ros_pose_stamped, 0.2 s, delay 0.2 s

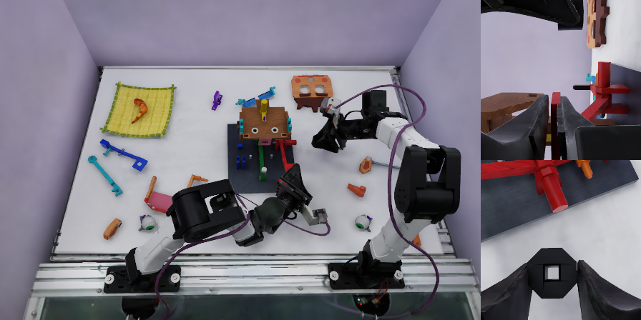R 385 -203 95, 29 80 -53, 94 -34 -1, 32. L 277 -127 103, 75 -66 0, -1 -2 -100, 9. Camera -164 54 954, 49 -2 -87, -2 -100 1
right_pose: {position: {x: 0.3849, y: -0.2035, z: 0.0948}, orientation: {x: -0.719, y: -0.500, z: -0.393, w: 0.280}}
right_gripper: {position: 0.0321}
left_pose: {position: {x: 0.2769, y: -0.1269, z: 0.1025}, orientation: {x: -0.299, y: 0.640, z: -0.649, w: 0.283}}
left_gripper: {position: 0.0095}

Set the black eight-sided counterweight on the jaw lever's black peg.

right_pose: {position: {x: 0.4656, y: -0.1341, z: 0.1162}, orientation: {x: -0.650, y: -0.580, z: -0.355, w: 0.339}}
right_gripper: {position: 0.0000}
left_pose: {position: {x: 0.2769, y: -0.1270, z: 0.1024}, orientation: {x: -0.299, y: 0.640, z: -0.649, w: 0.283}}
left_gripper: {position: 0.0090}
